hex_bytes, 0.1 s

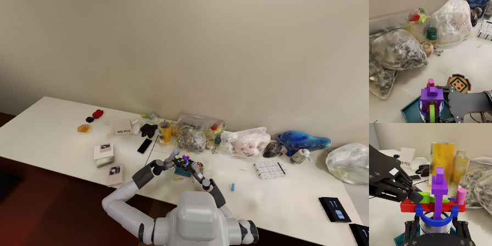R 26 1135 531, -63 17 76, 77 0 64, 62. L -5 1081 513, 60 65 47, 64 -4 -77, 10. Camera 1269, 2 76 65, 100 -2 0

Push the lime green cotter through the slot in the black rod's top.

8008008008008008003FD8028008047F87FD800AE2
